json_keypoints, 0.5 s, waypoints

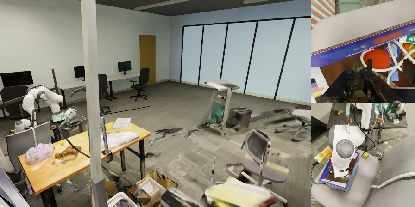R 490 -159 -210, -13 -33 -94, -82 57 -8, 53. Camera 2013 1873 1003, -93 -17 -34, -18 98 0
{"arm": {"points": [506.0, -119.7, -98.1, 520.1, -179.8, -207.3, 460.2, -138.0, -213.5]}}

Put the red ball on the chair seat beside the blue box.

{"arm": {"points": [506.6, -132.4, -182.0, 526.0, -193.2, -290.1, 466.8, -150.6, -299.6]}}
